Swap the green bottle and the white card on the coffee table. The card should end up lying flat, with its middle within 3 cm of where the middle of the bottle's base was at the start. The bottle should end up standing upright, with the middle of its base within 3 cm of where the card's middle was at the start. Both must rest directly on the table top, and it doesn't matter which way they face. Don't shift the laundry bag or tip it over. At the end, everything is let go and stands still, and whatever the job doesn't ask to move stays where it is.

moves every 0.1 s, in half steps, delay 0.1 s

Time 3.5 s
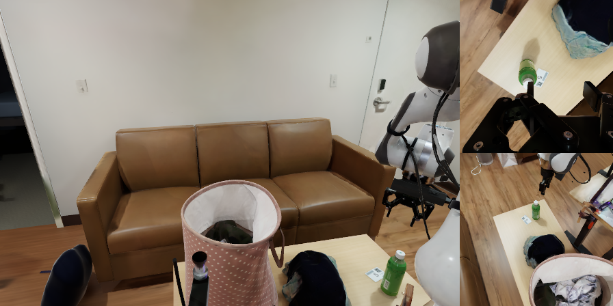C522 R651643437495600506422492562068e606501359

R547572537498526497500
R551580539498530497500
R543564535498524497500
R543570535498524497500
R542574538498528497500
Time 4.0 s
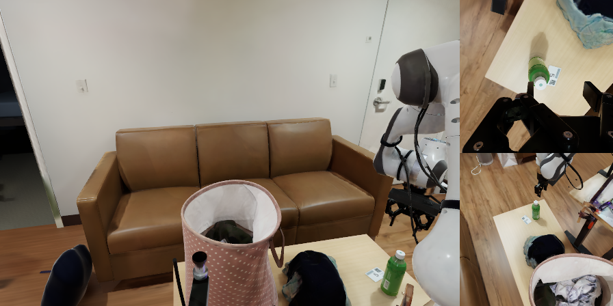C522 R658655440497600504432495573068e606510373

R544578540499530498500
R538566536499524498500
R534562534499524498500
R530554532500524497500
R525546532500524497500
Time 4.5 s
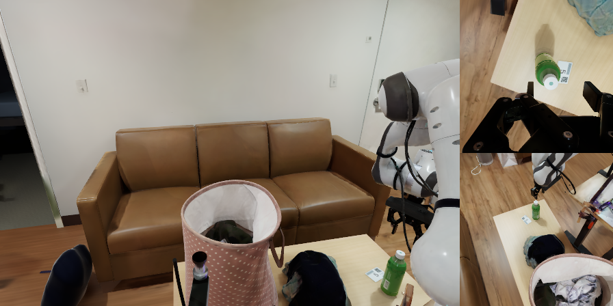C522 R664667443499600501443499582068e607520383

R521540530502522499500
R518534526502520499500
R514528525503516500500
R513524523503512500500
R512522521504508502500
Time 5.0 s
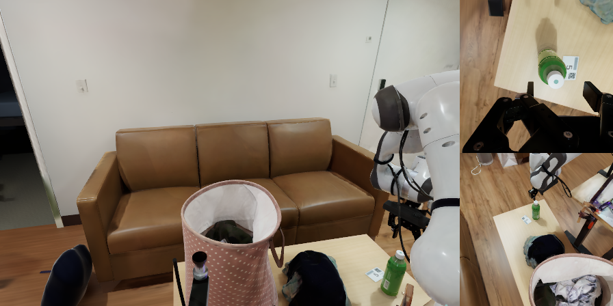C522 R667674444501600499451501587068e608526388

R512522521504506502500
R510522520504506502500
R508516519504504502500
R505510519
R504506518
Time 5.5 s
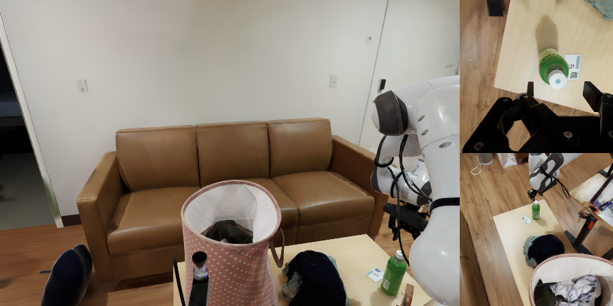C522 R669677445500600499453501588068e609529390

R502502519
R502502516506504501500
R503502513
R503502508
R501502504
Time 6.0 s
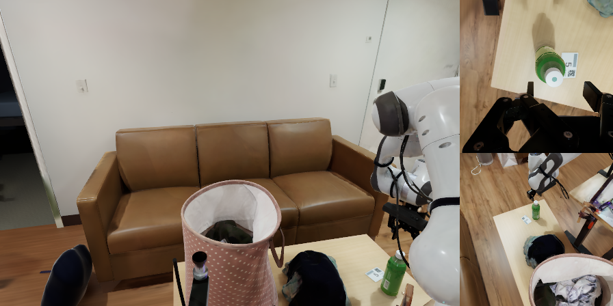C522 R669677447500600501454499589068e610529390

hold
hold
hold
R502524499
R503544500
R503556500
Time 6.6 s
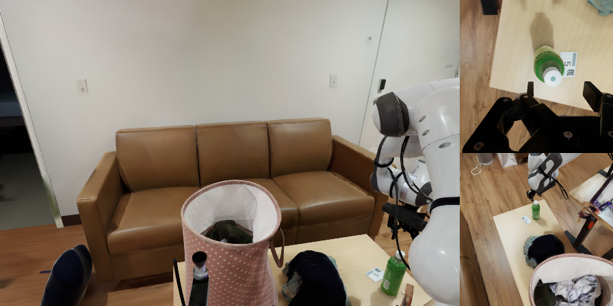C522 R669679447500600502455498589068e610531391

R506558501
R507550502
R508540504
R506524505
R504518505
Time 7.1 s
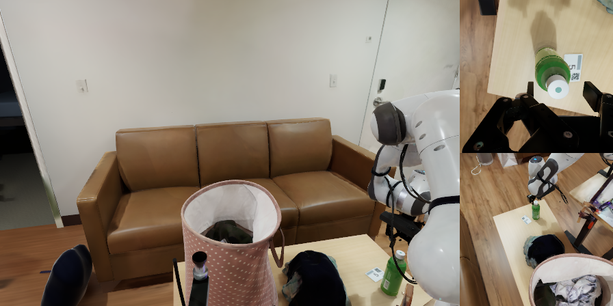C522 R669688447500600501456499590068e612536394

R502514503
R502516503
R501518502
R503520500
R503514500
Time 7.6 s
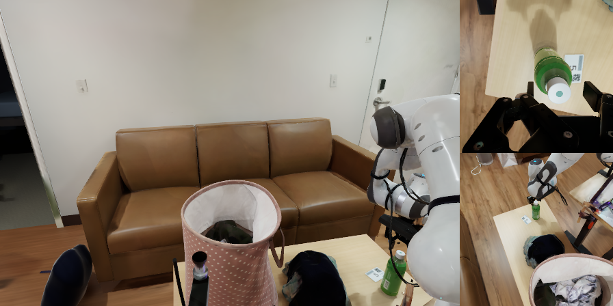C522 R669691447500600501456499590068e613539395

R504508502
R504502502
hold
hold
hold
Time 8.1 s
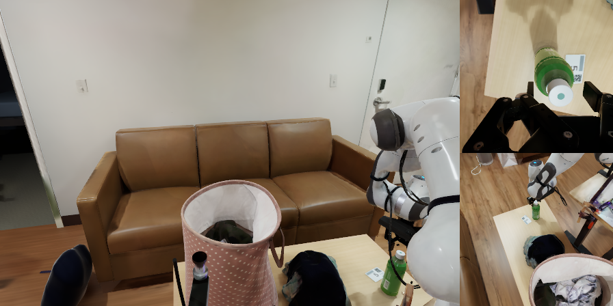C522 R669693447500600501455499590068e614540396

R500498500500496500460
R500500500500498500460
R500500500500498500460
R500500500500500500460
R500500500500500500460
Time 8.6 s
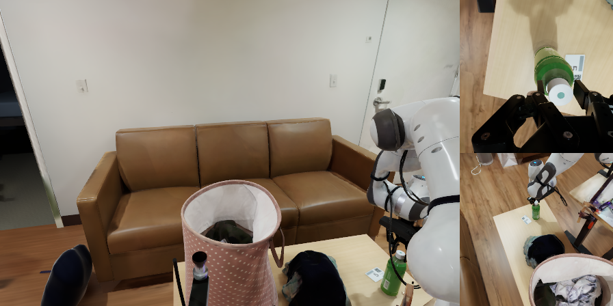C522 R669693447500600501454499589040e614540396

R500500500500500500465
R500500500498500501470
R499500498498500501470
R500500500498500501470
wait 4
R499472498
R499446498
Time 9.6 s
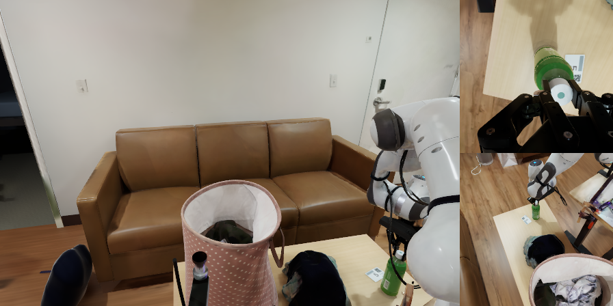C522 R669693448500600501454499589030e614540396

R484442525
R470438549
R453444572
R445454583
R451464574
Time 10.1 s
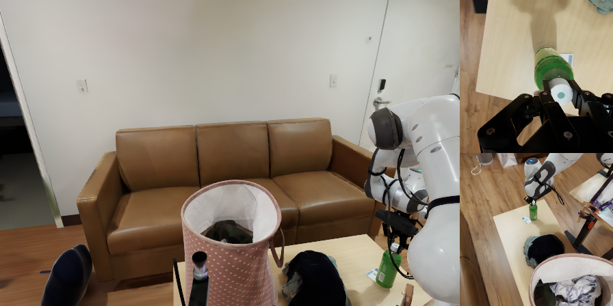C522 R665687457498600502453497588030e611540396

R457472572
R465480573496504495490
R473486566497504492490
R473488572497502492490
R469490577497502492490
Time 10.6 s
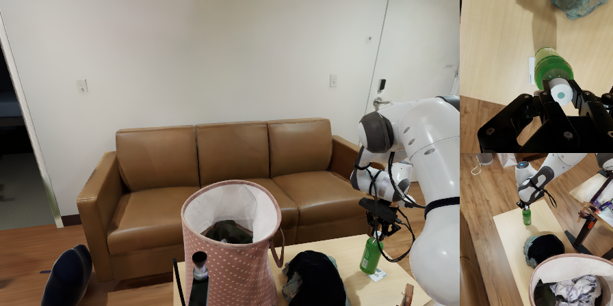C522 R655685470497600502453497588030e606543397

R471490573496502495490
R469490577496502495490
R467492581497502492490
R471492576497502492490
R469494580497502492490
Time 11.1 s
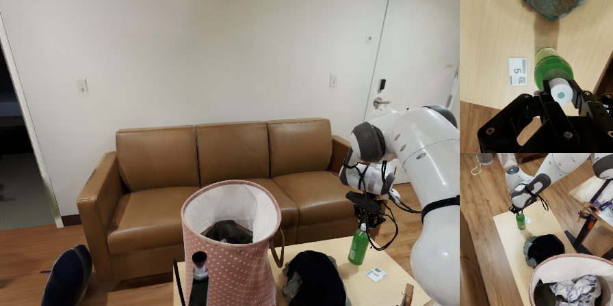C522 R648685484497600502453497588030e604550400

R471496576497502492490
R475496572497502492490
R488494553497502492490
R492496545497504492490
R492496539497504492490
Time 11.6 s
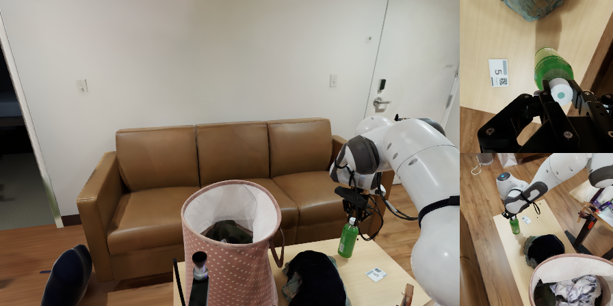C522 R642687494497600502453497588030e603557402

R495492532497502492490
R498498524497502492490
R502502516498502494490
R507506509498504494490
R508504507498504494490
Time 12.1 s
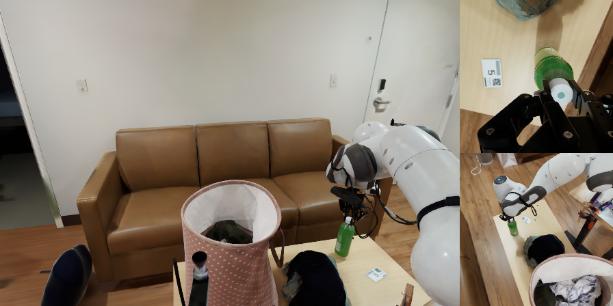C522 R640690498497600501452498588030e603563403

R509504508498504494490
R507502509499504493490
R506500511501502494490
R506496511501502494490
R507492509501502494490
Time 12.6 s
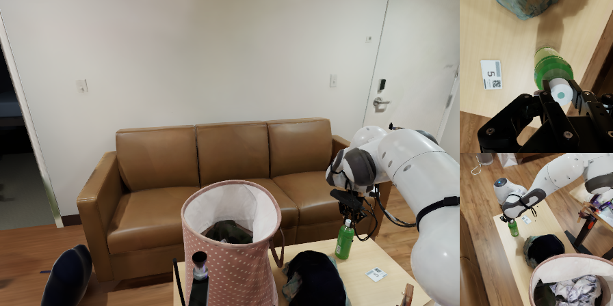C522 R640692497498600501453498588030e603565403

R507492509501502494490
R506492508501502494490
R506492508501502494490
R506492508501502494490
R506494508
R506492508
R505494506
R502494503
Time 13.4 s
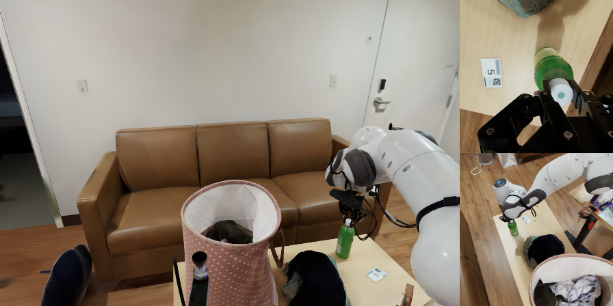C522 R641692498499600501453499588030e603566403

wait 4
R499506498
R499514498
R499514498
R499512498
R498508501500500500538
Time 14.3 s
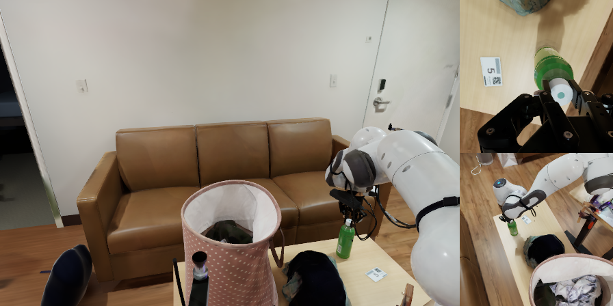C522 R641692498500600501453499588030e603566403

R498506501500500500538
R498506501500500500538
R498510497498500501529
R498512494498500501519
R498512494498500501510
